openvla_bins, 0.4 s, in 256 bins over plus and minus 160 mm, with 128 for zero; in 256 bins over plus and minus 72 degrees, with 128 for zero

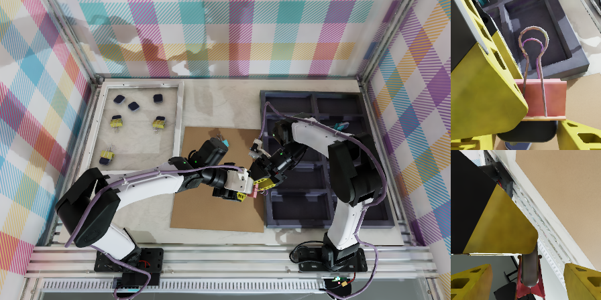R 88 106 895, -71 68 16, 49 32 81, 53. L 58 113 904, 76 32 56, -21 94 -25, 45. Camera 960, -1 -51 -86

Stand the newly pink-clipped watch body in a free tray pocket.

128 129 129 127 129 128 135 127 128 129 128 128 128 89
